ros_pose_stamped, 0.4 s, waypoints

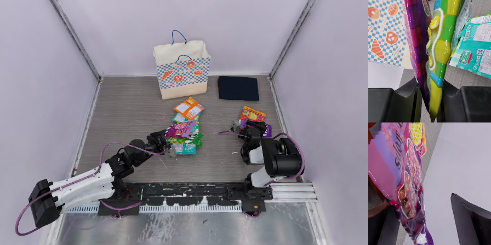R 316 -396 71, 87 -34 -35, 29 -22 93, 65. L 222 84 203, 68 -70 -22, -54 -27 -80, 15. Camera -165 -12 972, 50 1 -87, 0 -100 -2
right_pose: {position: {x: 0.3165, y: -0.3961, z: 0.0711}, orientation: {x: 0.701, y: 0.430, z: 0.341, w: 0.455}}
right_gripper: {position: 0.0646}
left_pose: {position: {x: 0.2216, y: 0.0837, z: 0.2027}, orientation: {x: -0.498, y: 0.601, z: -0.623, w: 0.049}}
left_gripper: {position: 0.0153}

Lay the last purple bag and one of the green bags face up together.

right_pose: {position: {x: 0.2659, y: -0.3767, z: 0.0990}, orientation: {x: 0.730, y: 0.413, z: 0.343, w: 0.423}}
right_gripper: {position: 0.0851}
left_pose: {position: {x: 0.2648, y: 0.1466, z: 0.1874}, orientation: {x: -0.551, y: 0.577, z: -0.584, w: 0.149}}
left_gripper: {position: 0.0000}
